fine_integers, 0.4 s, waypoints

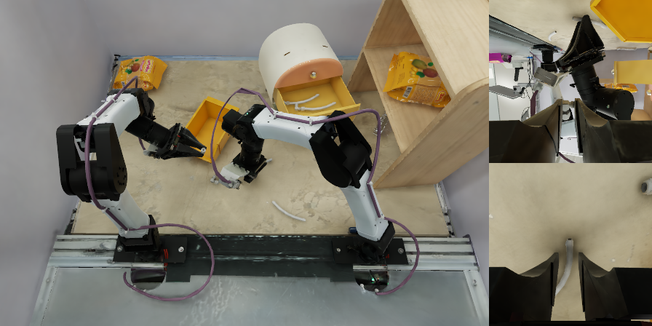R 235 27 17, -32 17 -93, 53 85 -3, 26. L 239 168 157, -16 -75 -64, 97 -22 1, 18. Camera -168 31 879, 46 1 -89, 1 -100 -1
23550,2655,1694,-7758,-26654,-1087,2638,23875,16822,15677,19119,15146,-8864,1836

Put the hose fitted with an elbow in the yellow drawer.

23636,2736,1303,-7740,-26673,-1072,0,23875,16822,15677,19119,15146,-8864,0
